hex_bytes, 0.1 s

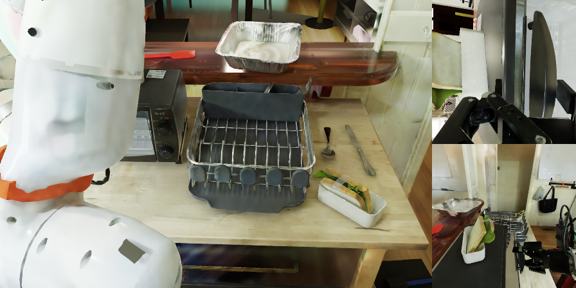R -323 524 805, 38 31 87, 0 94 -33, 62. Camera 713, -1 60 80, 100 2 0

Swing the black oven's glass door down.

7F984B80B71C7F87AF46C
